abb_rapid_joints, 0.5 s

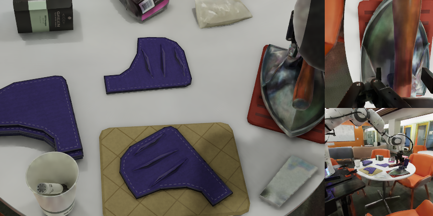R joints -12 58 -7 -74 8 130 -3, 701 -217 112, -3 1 -100, 33 94 0, 66. Camera -14 191 871, 60 -9 -79, -5 -100 8
MoveAbsJ [-12.5,58.0,-6.6,-73.9,7.9,130.1,-3.1], vmax, fine, tool0;
g_MoveTo 66.1;

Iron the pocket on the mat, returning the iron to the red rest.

MoveAbsJ [-12.4,59.6,-6.7,-72.1,8.1,131.6,-2.1], vmax, fine, tool0;
g_MoveTo 26.2;
